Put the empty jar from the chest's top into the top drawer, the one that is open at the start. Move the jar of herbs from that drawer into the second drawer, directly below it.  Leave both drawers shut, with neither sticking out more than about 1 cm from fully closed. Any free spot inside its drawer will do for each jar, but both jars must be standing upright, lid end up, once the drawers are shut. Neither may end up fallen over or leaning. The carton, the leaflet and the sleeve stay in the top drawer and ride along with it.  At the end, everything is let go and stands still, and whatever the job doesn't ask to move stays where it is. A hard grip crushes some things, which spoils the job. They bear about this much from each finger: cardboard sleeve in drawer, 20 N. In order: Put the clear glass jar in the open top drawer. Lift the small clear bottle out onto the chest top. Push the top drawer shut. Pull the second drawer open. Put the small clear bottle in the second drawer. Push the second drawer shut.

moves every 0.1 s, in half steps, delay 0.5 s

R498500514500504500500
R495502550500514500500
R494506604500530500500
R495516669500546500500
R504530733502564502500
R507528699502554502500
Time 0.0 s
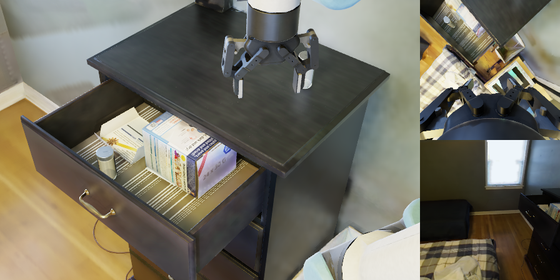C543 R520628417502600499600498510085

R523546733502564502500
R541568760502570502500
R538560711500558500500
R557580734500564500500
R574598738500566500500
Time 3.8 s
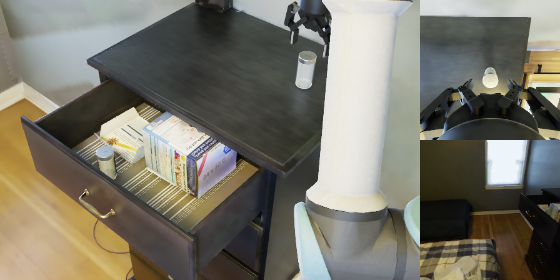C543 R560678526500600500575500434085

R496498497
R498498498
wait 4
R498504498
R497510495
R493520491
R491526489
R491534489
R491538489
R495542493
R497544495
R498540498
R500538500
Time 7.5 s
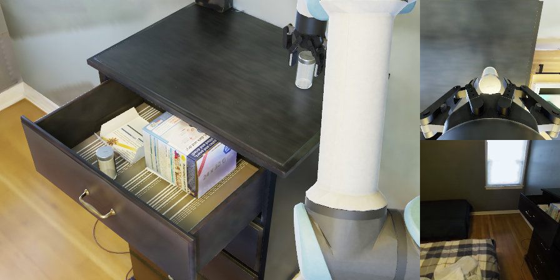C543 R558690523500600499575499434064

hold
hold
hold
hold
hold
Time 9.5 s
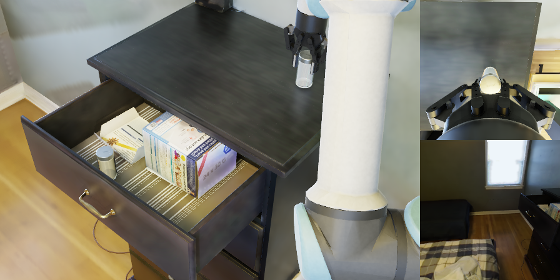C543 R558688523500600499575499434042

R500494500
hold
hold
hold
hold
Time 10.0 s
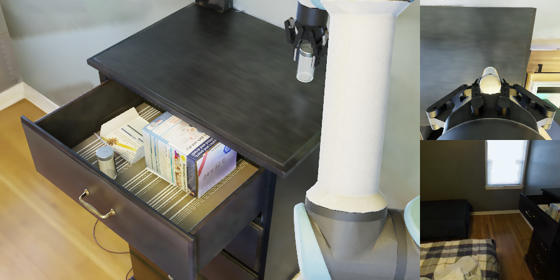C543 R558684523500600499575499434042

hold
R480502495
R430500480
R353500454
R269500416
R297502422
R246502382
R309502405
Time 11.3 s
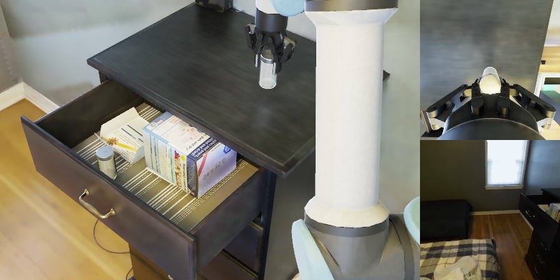C543 R530683513500600500575500434042

R348502358
R329502319
R330504299
R365504334
R379504336
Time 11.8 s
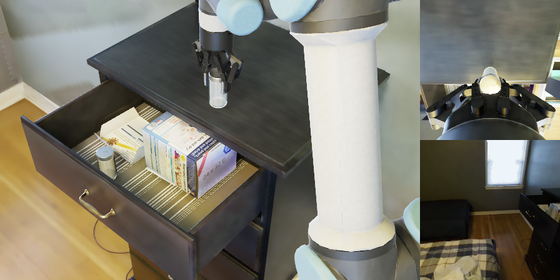C543 R496683492500600500575500434042

R411504371
R440502407
R464502441
R482502467
R492502483
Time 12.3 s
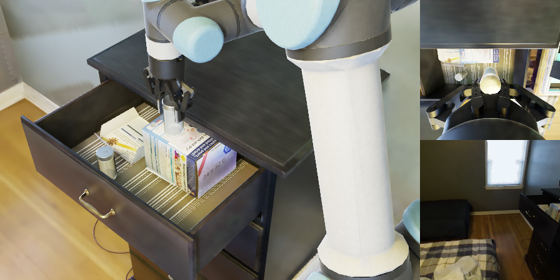C543 R472683466500600500575500434042

R497502492
R499502494
hold
hold
hold
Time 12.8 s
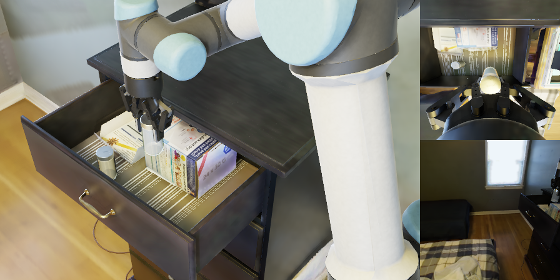C543 R465683456500600500575500434042

hold
hold
hold
hold
hold
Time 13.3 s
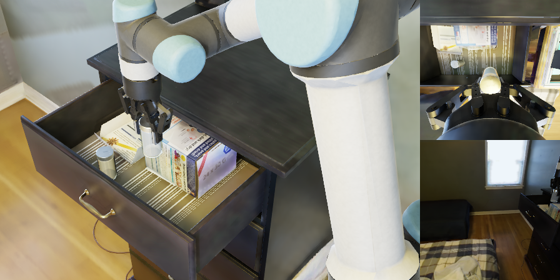C543 R465683454500600500575500434042

hold
R497522506
R490582511
R486662514
R486740510
R491712505
R499738494
R507732481
R511704475
R511652477
R509598481
R506556485
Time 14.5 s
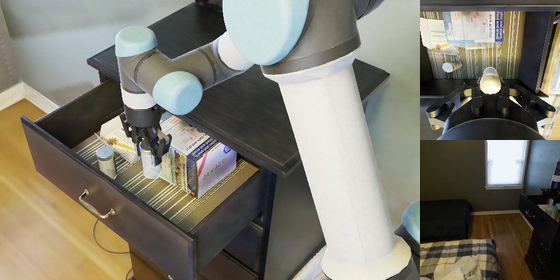C543 R463705457500600500575500434042

R504532488
R501516492
R501504494
hold
R500492500
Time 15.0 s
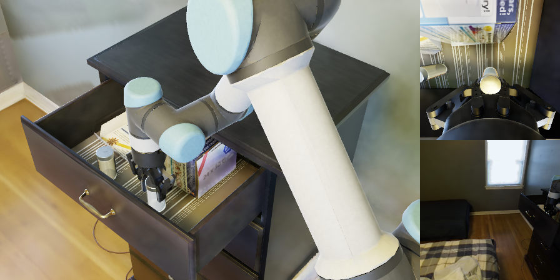C543 R464732455500600500575500434042

R500492502
R499490504
R499490504
R497492504
R497494504
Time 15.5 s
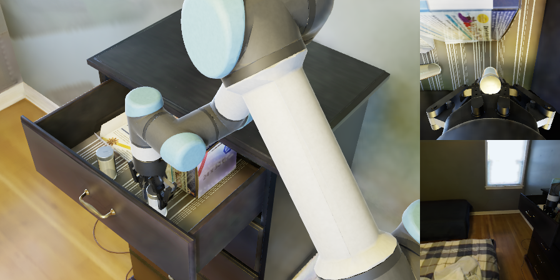C543 R464735454500600500575500434042

R497496504
R499498504
hold
hold
hold
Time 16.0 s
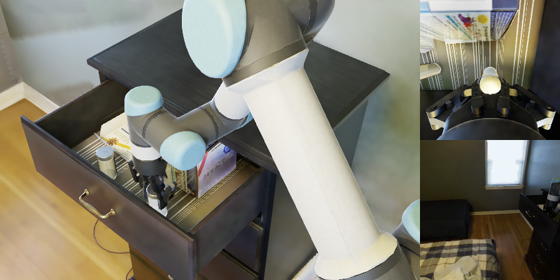C543 R464734453501600499575499434042

R500506502
R500510500
R500518500
R500524498
R502526498
R502524498
R502520498
R503516496
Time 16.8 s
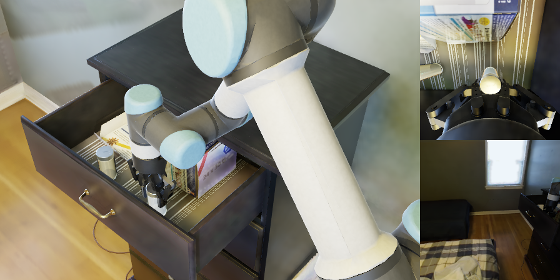C543 R464734454500600500575500434042

R503512496500500500514
R503510496500500500514
R503508496500500500514
R503510496498500500514
R503508494498500500514
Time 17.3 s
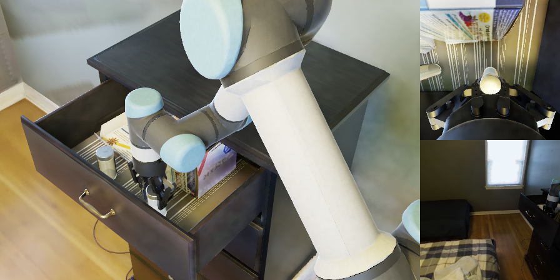C543 R464736454500600500575500434042

R503508494
R503504496
hold
hold
hold
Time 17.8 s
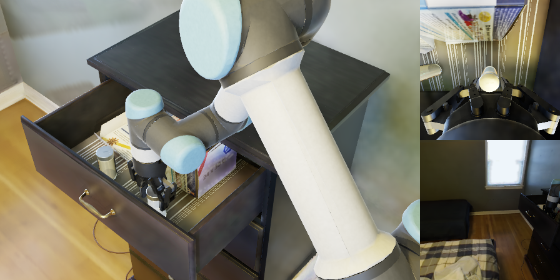C543 R464737454500600501575501434055

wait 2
R500498500500500500518
R500498500500500500518
R500492500500500500518
R500486500500500500518
R500474502500500500523
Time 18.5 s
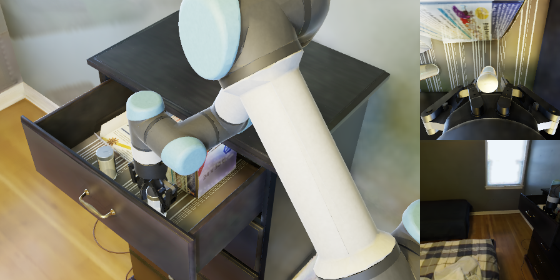C543 R464737454500600500575500434056

R498464502500500500511
R498456502502500500511
R498450502502500500511
R498448502502500500506
R498446502
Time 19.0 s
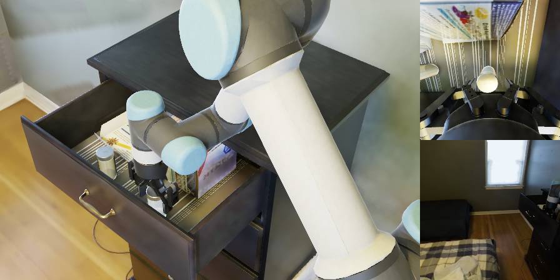C543 R464737454500600499575500434074

R498446502
R498450500
R498456500
R498466500
R498476500
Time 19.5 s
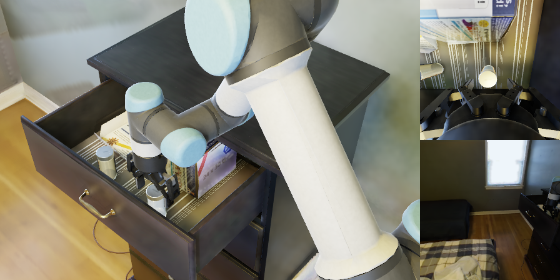C543 R464731454500600500575500434085

R498484500
R498490500
R498494500
R498496500
R500496500
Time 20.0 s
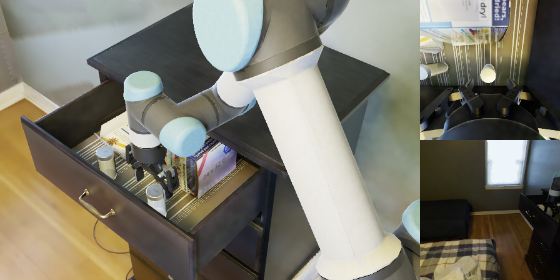C543 R464725454500600500575500434085

R500498500
hold
hold
hold
hold
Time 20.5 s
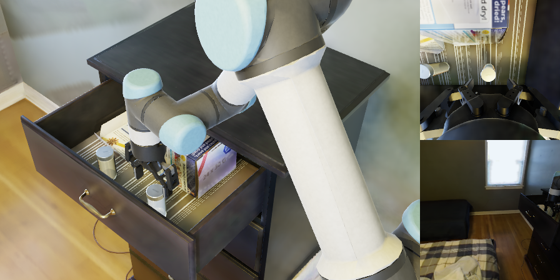C543 R464724454500600500575500434085

R493502507
R478504527
R452504554
R426508585
R400510613
R381510633
R372510642498502500500
R369510644
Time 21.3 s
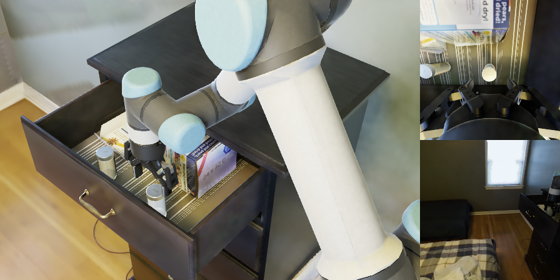C543 R463723455500600500575500434085

R375510634
R387510618
R406510596
R430510569
R454508544
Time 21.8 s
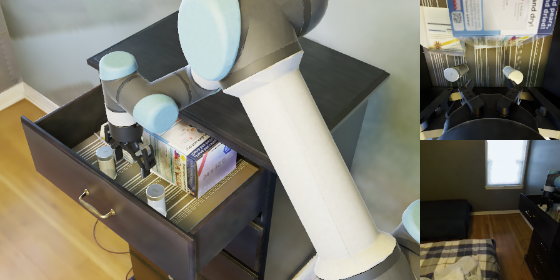C543 R449724472500600500575500434085

R472508524
R486508512
R493508505
R496508501
R498508500
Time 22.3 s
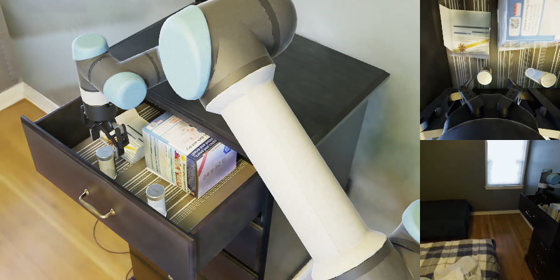C543 R433724489500600500574500433085

R500506498
R500504498
hold
hold
hold
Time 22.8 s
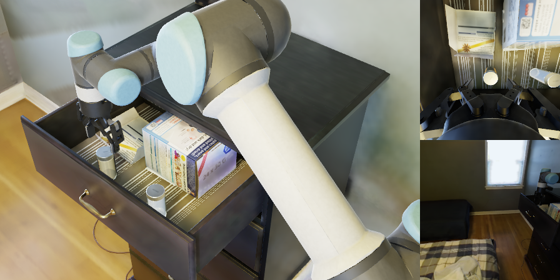C543 R430724491500600500574500433085

hold
R500506498
R500512500
R500524500
R500534500
R500538500
R500540498
R500538500
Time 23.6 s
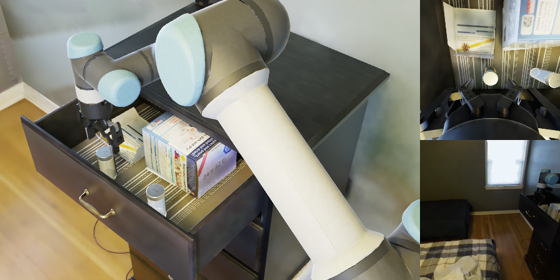C543 R430725491500600499574500433085

R500536500
R500532500
R500528500
R500522500
R500520502
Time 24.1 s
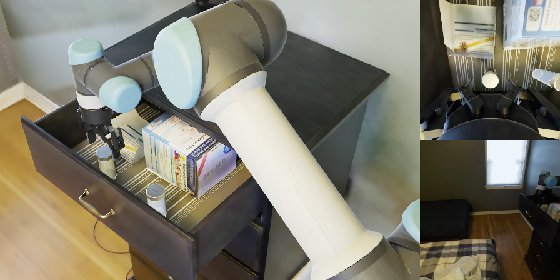C543 R430730491500600500574500433085

R500514502502500500479
R500508502502500500479
R500504502502500500479
hold
R500502500500500500486
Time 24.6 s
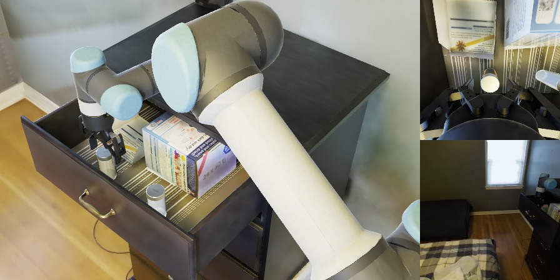C543 R430734490500600499574500433085

hold
hold
hold
hold
hold
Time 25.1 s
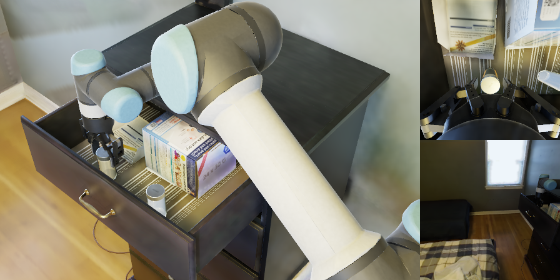C543 R430735490500600500574500433064

hold
hold
R500500502500500500482
R500498502500500500482
R500500502500500500482
hold
R502500500500500500489
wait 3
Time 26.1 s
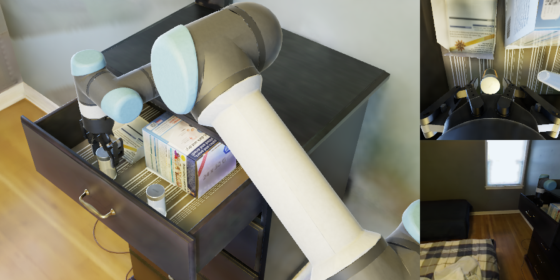C543 R430736490500600500574500433061

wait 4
R500498502500500500484
R498496502500500500484
R498496502500500500478
R498494502500500500478
R498486500500500500482
R500480500500500500482
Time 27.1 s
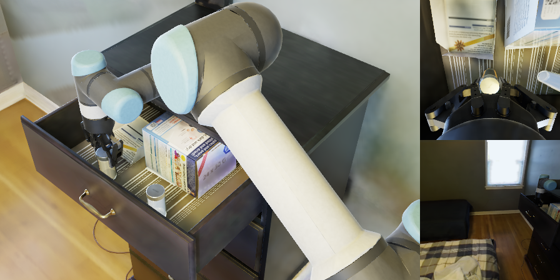C543 R430736490500600500574500433046

R500472500500500500482
R500466500
R500464500
R498462500
R498470500
